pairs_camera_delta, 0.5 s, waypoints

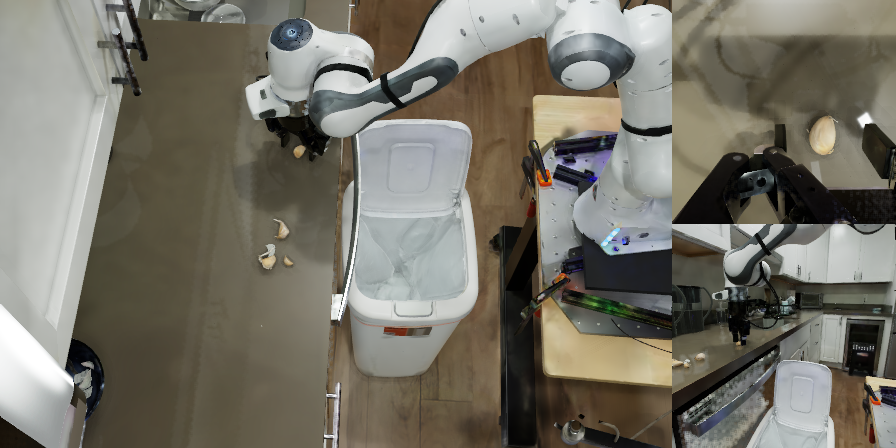R -74 -151 1633, 0 46 89, 87 43 -22, 60. Camera 1403, 1 -45 -89

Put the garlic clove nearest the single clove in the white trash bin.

position x=+0 y=+0 z=+0 rotation rx=+0.0 ry=+0.1 rz=+0.0 grip=-43
